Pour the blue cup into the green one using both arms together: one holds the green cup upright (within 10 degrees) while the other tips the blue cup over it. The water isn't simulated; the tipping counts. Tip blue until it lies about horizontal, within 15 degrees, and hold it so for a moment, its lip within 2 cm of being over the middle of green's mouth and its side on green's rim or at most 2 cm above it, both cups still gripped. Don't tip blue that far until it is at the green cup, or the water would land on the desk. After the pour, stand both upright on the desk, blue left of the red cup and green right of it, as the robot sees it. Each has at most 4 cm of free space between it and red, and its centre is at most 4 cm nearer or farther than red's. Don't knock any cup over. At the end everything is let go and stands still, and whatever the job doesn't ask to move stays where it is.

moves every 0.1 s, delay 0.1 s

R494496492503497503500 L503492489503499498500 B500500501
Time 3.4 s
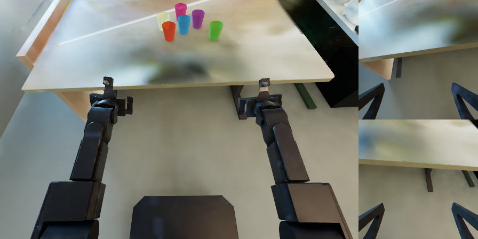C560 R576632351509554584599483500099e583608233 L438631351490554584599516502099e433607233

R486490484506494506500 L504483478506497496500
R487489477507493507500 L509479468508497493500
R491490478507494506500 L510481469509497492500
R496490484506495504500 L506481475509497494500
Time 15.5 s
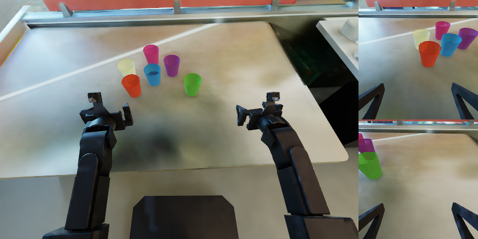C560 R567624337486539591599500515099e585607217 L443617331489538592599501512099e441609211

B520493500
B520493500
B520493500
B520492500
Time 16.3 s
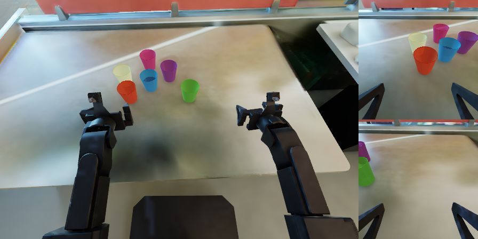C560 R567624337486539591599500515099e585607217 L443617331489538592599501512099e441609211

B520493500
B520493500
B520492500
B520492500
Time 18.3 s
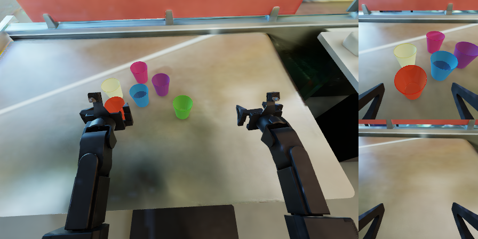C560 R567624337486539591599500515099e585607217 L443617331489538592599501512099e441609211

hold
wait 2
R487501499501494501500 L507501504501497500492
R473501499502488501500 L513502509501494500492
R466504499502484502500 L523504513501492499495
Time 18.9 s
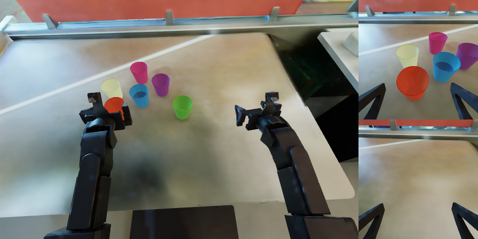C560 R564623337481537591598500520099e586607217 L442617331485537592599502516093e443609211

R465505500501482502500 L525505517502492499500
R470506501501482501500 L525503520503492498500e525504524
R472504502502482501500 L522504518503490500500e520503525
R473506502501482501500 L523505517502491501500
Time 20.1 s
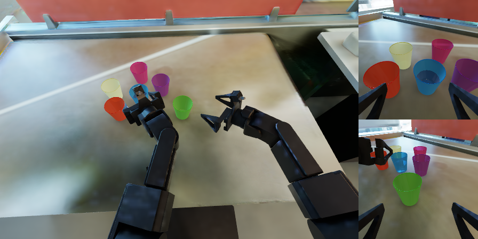C560 R527623335422525557559500581099e598601240 L463621343447530580583498556091e470610233

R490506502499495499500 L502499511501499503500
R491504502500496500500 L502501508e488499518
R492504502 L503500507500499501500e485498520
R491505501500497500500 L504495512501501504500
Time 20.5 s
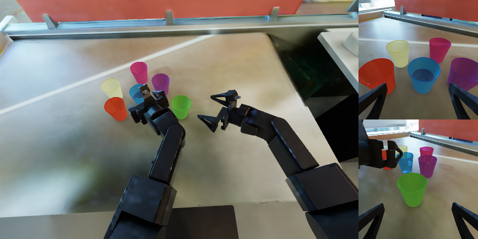C560 R524623335418525552553500585099e597600244 L466622344445529578582498558091e469610238

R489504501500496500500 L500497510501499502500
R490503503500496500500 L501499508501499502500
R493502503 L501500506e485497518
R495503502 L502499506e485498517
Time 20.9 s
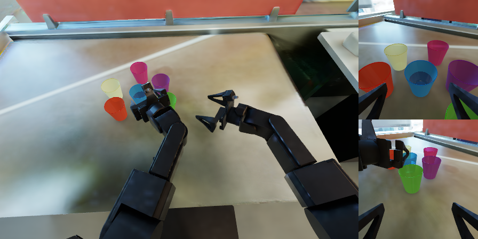C560 R522624335416525548550499587099e597600246 L467623345443529577580499560091e467609242

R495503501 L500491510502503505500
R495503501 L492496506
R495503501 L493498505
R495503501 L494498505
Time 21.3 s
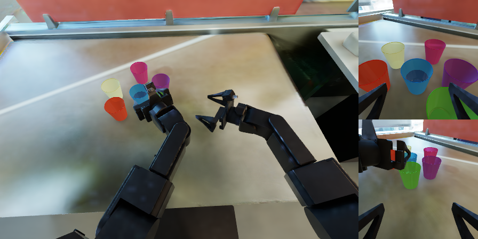C560 R522624335416525548549499587099e597600246 L469622346444528578581499558091e465609245

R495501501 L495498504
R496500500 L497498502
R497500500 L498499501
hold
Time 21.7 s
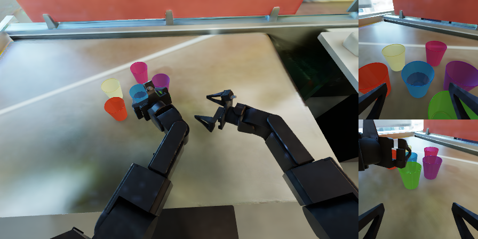C560 R521624336416525548549499587099e597600247 L467621347444527578581500558091e464609246

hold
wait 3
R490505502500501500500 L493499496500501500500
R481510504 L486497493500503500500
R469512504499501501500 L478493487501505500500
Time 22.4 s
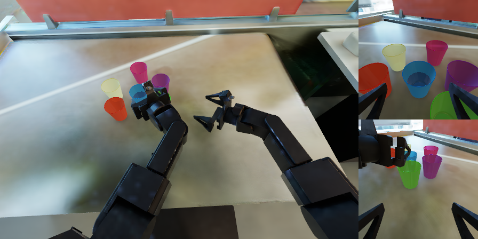C560 R519626336416526548550499587099e595601247 L465621348444528578582501558091e462609245

R467514506499502500500 L477492483501507500500e457503481
R480509504 L487499483500505500500e468502486
R480510504499502501500 L489497486501504501500
R478514509499503500500 L492496487500505498500
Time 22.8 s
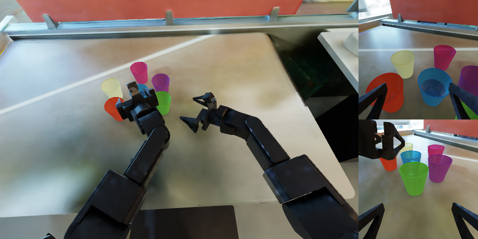C560 R508630338417526550552499586099e586603250 L456618345449525582585502553091e448609242

R478510504 L495499487500504498500
R476510505499501501500 L493501488
R478514511500503499500 L499502490499502498500
R481511507 L499503491
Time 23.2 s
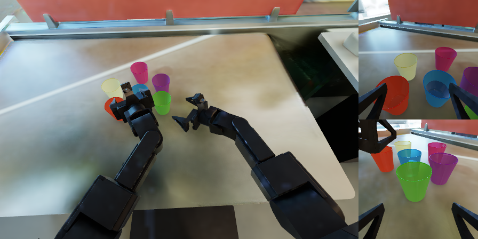C560 R500635341419526553555499584099e579604253 L454616343452525584587501549091e444609240

R477509507 L499504491
R481514511 L502505492
R483512509 L503504493
R484510507 L503504493
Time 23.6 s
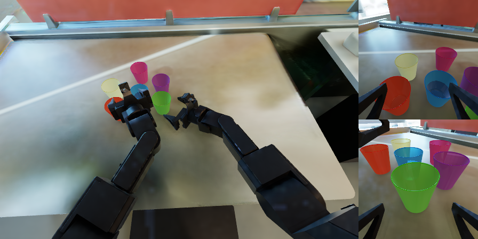C560 R491638345419526553555499584099e572604259 L453616343453525584587501549091e442609239

R488511508 L503505493
R488511509 L502504494
R488507507 L502502497
R494506503
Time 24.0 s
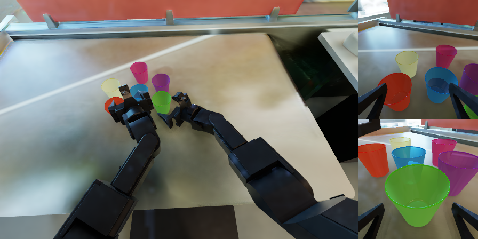C560 R485641348419526553555500584099e567602264 L453617341453526584588501548091e442609237

R496507502
R496506504
R494504505
R494502504
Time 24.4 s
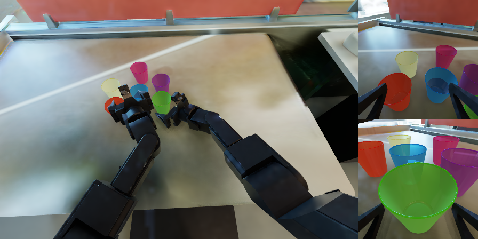C560 R483643349419526553555500584099e564601267 L453617341453526584588501548091e442609237

R495504504
R495505503
R497504502499501500494
R499502501499501500494e503498504
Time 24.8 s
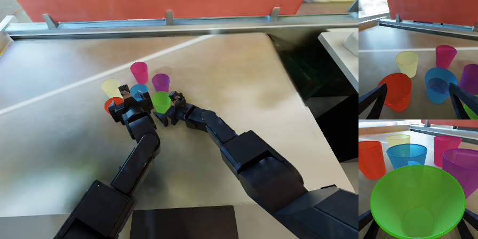C560 R481644351419526553555500583098e562600269 L453617341453526584588501548091e442609237

R501501500499501500488e504498503
R503502499500499499488
R507501502501501500488
R508501503500501500488
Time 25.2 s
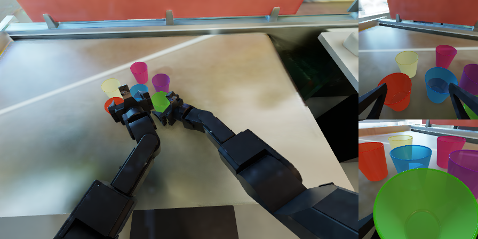C560 R478643350419526553555501584080e561599270 L453617341453526584588501548091e442609237

R508502502500501499488
R507502502500501499488
R505502501500500500488
R504502501500500500494
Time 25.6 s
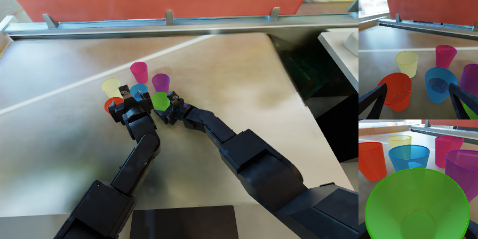C560 R479643351419526553555500583069e562599270 L453617341453526584588501548091e442609237

R503501501500501500494
R500501500500500500494
R499501498500500500504
hold
